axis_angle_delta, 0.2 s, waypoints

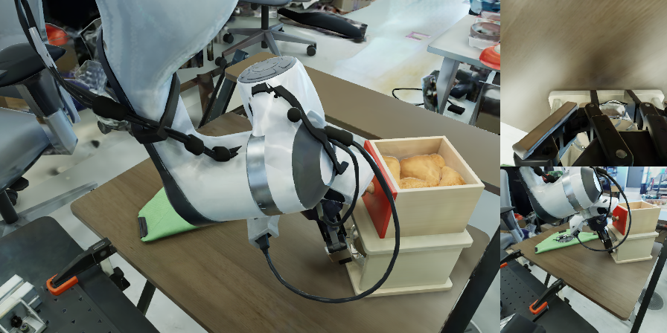R 626 -104 28, 28 -24 -93, 63 78 -1, 36. Camera 217 -325 557, 53 56 -63, 73 -69 0

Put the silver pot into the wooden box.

rotation: -0.42 0.47 0.78 0.1; gripper: 5.2
